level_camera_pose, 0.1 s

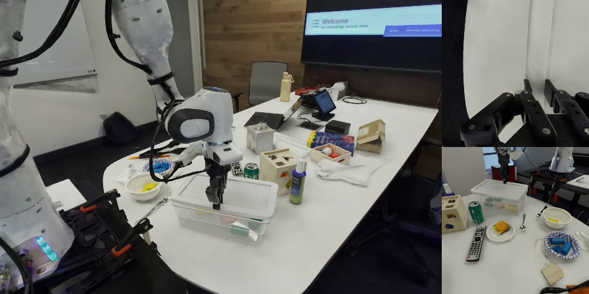R -20 480 586, -2 100 -6, 30 6 95, 24. Camera 631, -1 44 90, 100 2 0
R495620397498600494530506595024

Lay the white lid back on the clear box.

R494621396498600496530505595000
